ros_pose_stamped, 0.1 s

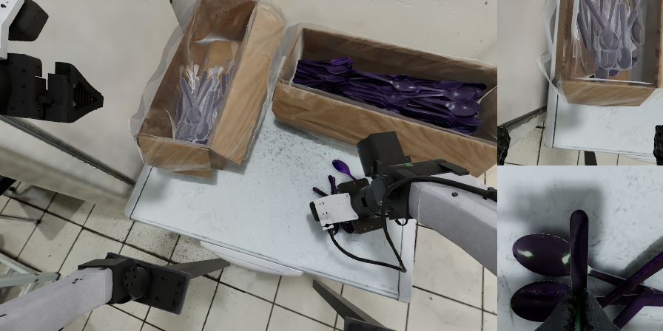R 248 -142 46, -6 20 -98, 90 44 4, 8. L 270 322 361, 46 2 -89, 4 -100 -1, 94. Camera 131 -10 613, 31 18 -93, 22 -97 -11
right_pose: {position: {x: 0.2480, y: -0.1415, z: 0.0465}, orientation: {x: -0.523, y: -0.846, z: -0.070, w: 0.077}}
right_gripper: {position: 0.0075}
left_pose: {position: {x: 0.2700, y: 0.3216, z: 0.3607}, orientation: {x: -0.972, y: -0.017, z: -0.236, w: 0.008}}
left_gripper: {position: 0.0940}

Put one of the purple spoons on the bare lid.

right_pose: {position: {x: 0.2053, y: -0.1250, z: 0.0727}, orientation: {x: -0.644, y: -0.757, z: -0.080, w: 0.076}}
right_gripper: {position: 0.0000}
